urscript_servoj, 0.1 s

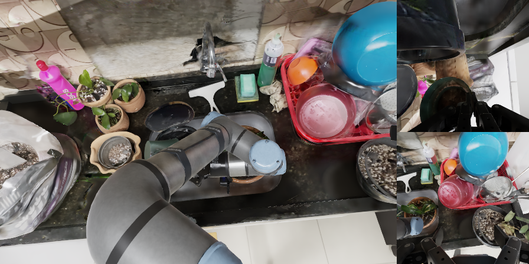R joints -73 -54 -113 -78 81 15, 373 -373 414, 45 -3 -89, 0 -100 3, 87. L joints -125 -126 -96 -125 144 15, 385 139 129, -1 99 -14, -100 0 7, 7. Camera 154 6 895, 41 7 -91, 3 -100 -7
servoj([-1.2680, -0.9439, -1.9695, -1.3605, 1.4147, 0.2566]) # right
rq_move(1) # right
servoj([-2.1751, -2.1963, -1.6733, -2.1807, 2.5098, 0.2611]) # left
rq_move(236) # left

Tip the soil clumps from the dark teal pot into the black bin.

servoj([-2.1611, -2.1107, -1.7338, -2.0471, 2.4467, 0.1078]) # left
rq_move(255) # left
